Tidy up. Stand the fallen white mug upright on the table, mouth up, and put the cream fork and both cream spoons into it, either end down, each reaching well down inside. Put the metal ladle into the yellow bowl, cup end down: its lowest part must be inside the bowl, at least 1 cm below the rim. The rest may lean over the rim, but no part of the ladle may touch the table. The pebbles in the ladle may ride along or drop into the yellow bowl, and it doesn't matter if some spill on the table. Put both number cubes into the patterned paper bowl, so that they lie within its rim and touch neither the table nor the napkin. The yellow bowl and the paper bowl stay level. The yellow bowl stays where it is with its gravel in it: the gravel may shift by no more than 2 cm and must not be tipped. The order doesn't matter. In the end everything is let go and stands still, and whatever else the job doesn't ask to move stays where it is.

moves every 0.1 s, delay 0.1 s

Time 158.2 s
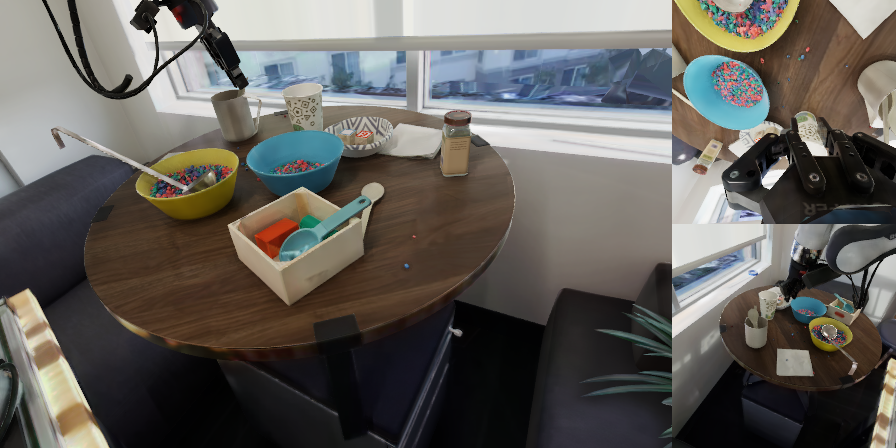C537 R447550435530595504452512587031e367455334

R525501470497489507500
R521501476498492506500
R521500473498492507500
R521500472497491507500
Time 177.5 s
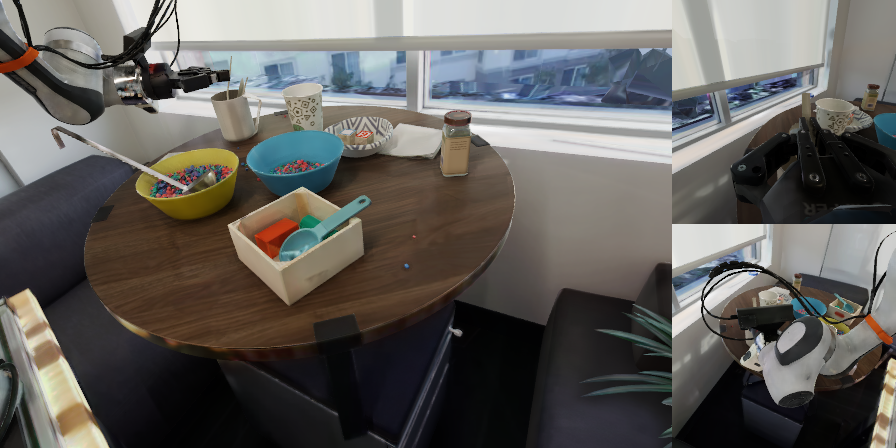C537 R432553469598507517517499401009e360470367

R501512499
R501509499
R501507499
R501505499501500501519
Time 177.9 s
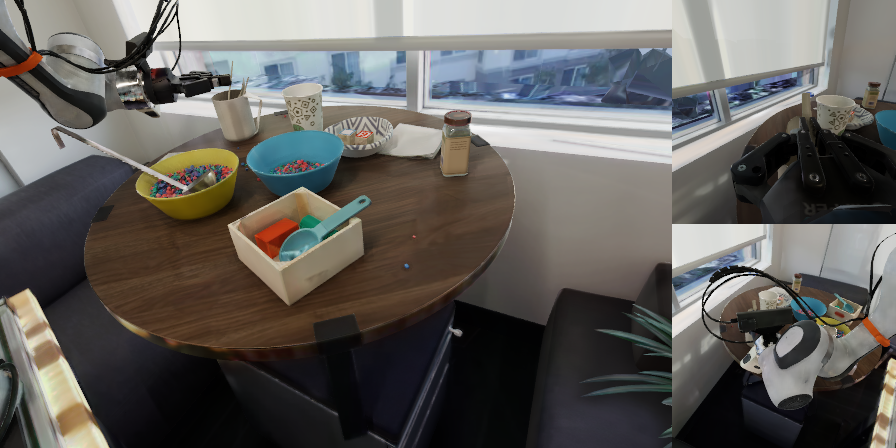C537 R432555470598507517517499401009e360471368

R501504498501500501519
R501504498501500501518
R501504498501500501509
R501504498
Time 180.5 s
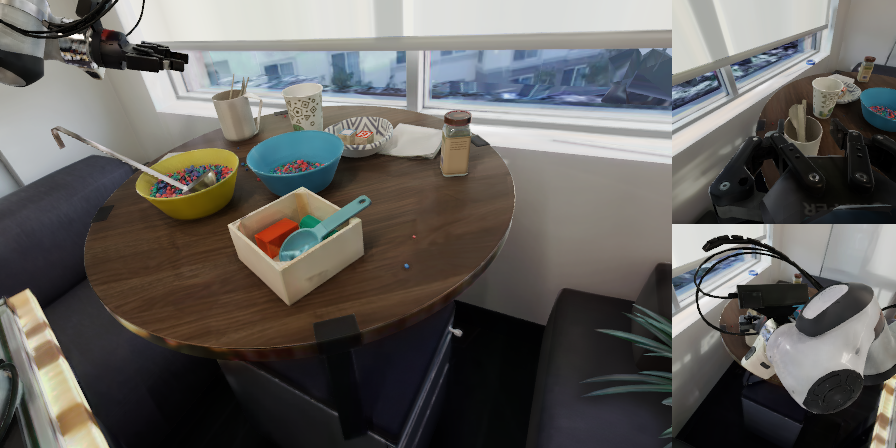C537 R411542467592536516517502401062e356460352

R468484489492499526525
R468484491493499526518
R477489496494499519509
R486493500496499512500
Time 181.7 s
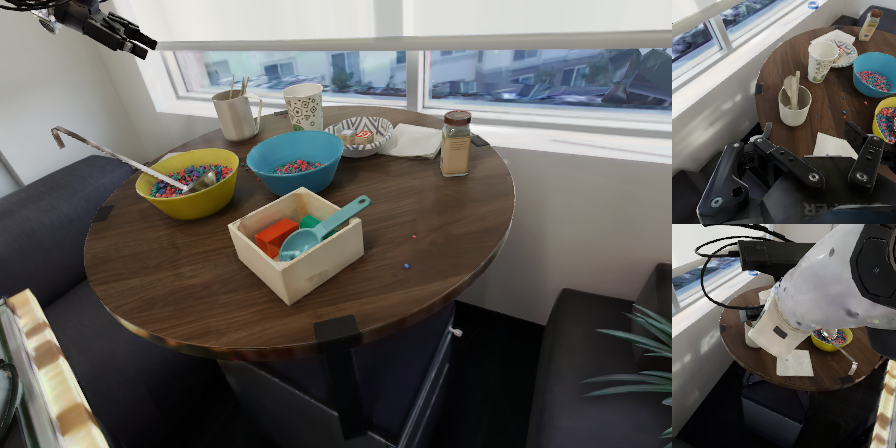C537 R399536463575565513517500402089e356456341

hold
hold
R501499498
R500499497
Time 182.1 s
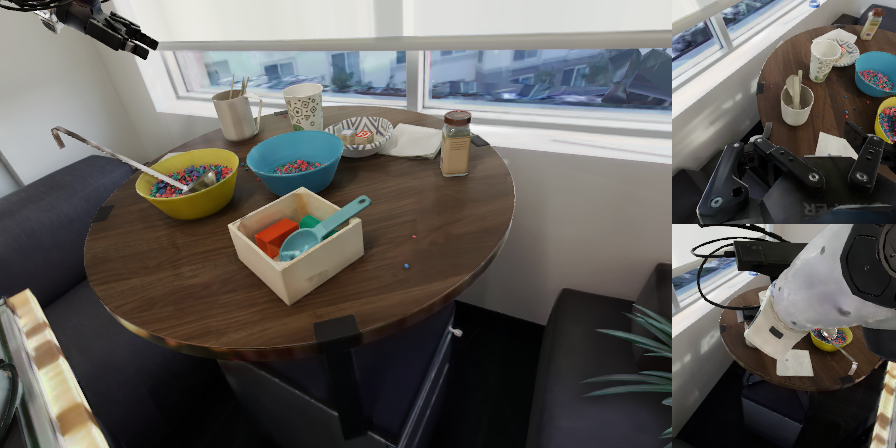C537 R399537464575565513517500402089e356456342

R500499497
R500499497
R500499498
hold
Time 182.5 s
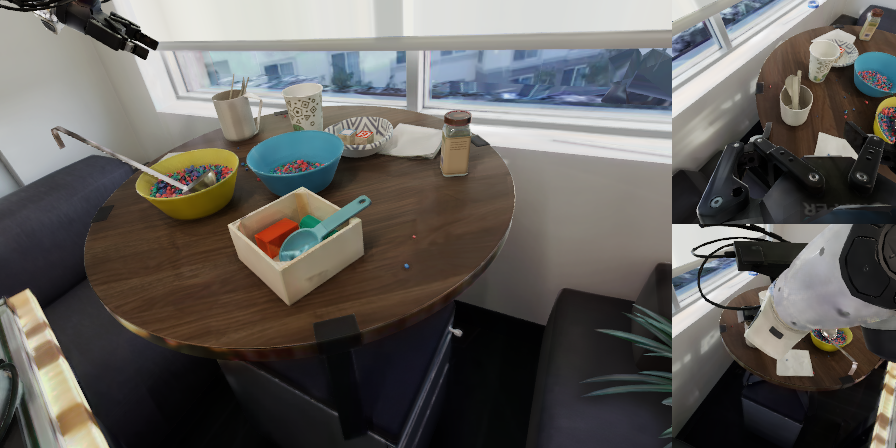C537 R399537464575565512517499401089e356456342

hold
hold
hold
hold
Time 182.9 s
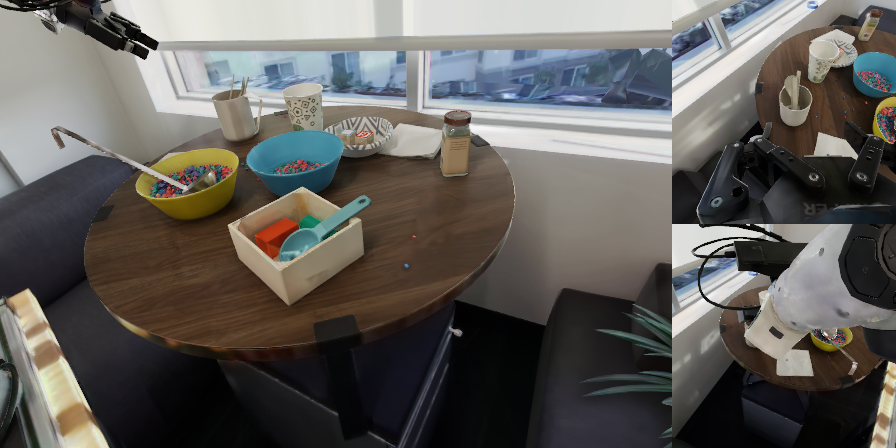C537 R400537464575565512517499401089e356456342

hold
hold
hold
hold
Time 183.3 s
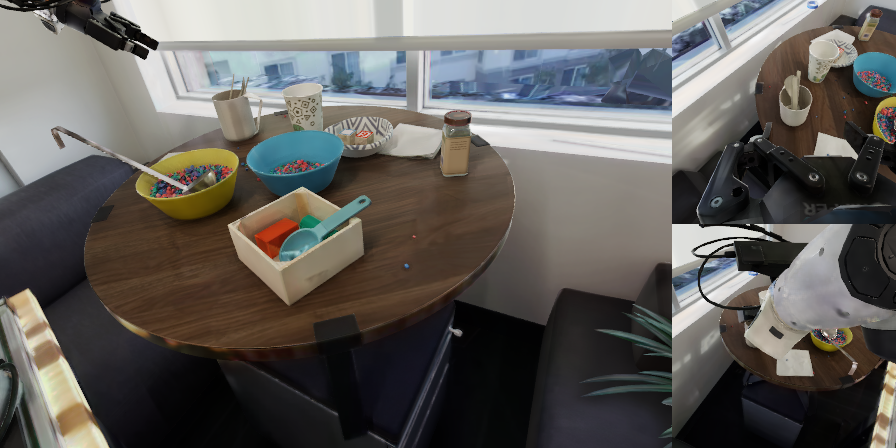C537 R400537464575565512517499401089e356456342

hold
hold
hold
hold
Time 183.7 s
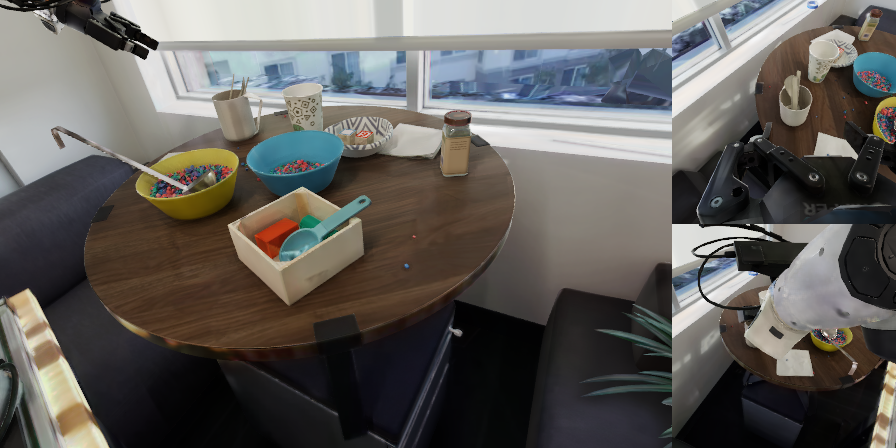C537 R400537464575565512517499401089e356456342

done
